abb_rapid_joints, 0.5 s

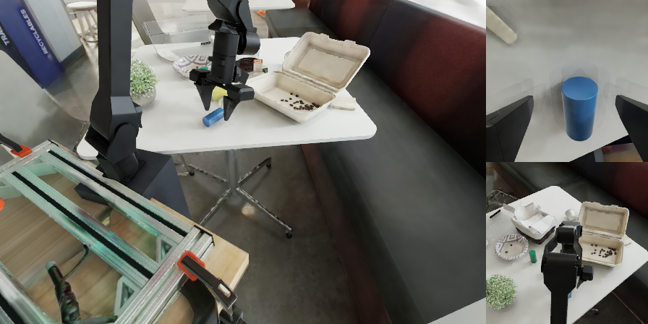R joints -22 113 73 -68 0 3, 253 -104 24, -29 12 -95, -43 -90 2, 73. Camera -251 -346 376, 67 23 -70, 30 -95 -2
MoveAbsJ [-22.4,113.1,72.8,-67.8,0.1,3.0], vmax, fine, tool0;
g_MoveTo 72.8;

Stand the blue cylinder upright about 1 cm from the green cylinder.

MoveAbsJ [-22.5,114.8,73.2,-67.5,0.3,-0.7], vmax, fine, tool0;
g_MoveTo 73.6;
